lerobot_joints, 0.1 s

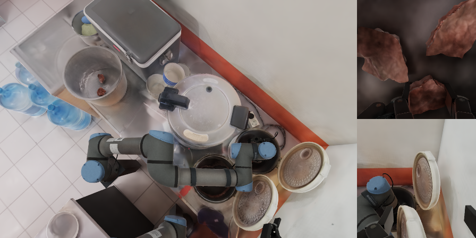R joints 43 -123 107 -122 -52 -31, 466 -377 569, 85 -2 -53, -1 -100 2, 87. L joints 43 -30 38 -106 -96 -96, 687 -277 79, 2 -18 -98, 74 -66 13, 44. Camera 365 30 1225, 15 15 -98, 71 -70 0
{"right_j1.pos": 42.6, "right_j2.pos": -122.9, "right_j3.pos": 107.1, "right_j4.pos": -122.4, "right_j5.pos": -51.9, "right_j6.pos": -31.0, "right_grip.pos": 99, "left_j1.pos": 43.0, "left_j2.pos": -29.6, "left_j3.pos": 37.5, "left_j4.pos": -105.9, "left_j5.pos": -96.0, "left_j6.pos": -96.1, "left_grip.pos": 50}

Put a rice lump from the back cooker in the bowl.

{"right_j1.pos": 42.6, "right_j2.pos": -122.9, "right_j3.pos": 107.1, "right_j4.pos": -122.4, "right_j5.pos": -51.9, "right_j6.pos": -31.0, "right_grip.pos": 99, "left_j1.pos": 43.1, "left_j2.pos": -30.4, "left_j3.pos": 36.5, "left_j4.pos": -104.1, "left_j5.pos": -96.1, "left_j6.pos": -95.8, "left_grip.pos": 50}
